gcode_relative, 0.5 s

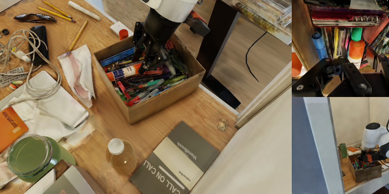R 625 91 77, 43 -10 -90, 24 97 0, 39. Camera 835 373 572, -28 -34 -89, -77 64 0

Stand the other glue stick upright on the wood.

G91 G1 X2.9 Y-0.6 Z-9.5 A0.0 B0.0 C0.0 S38.1
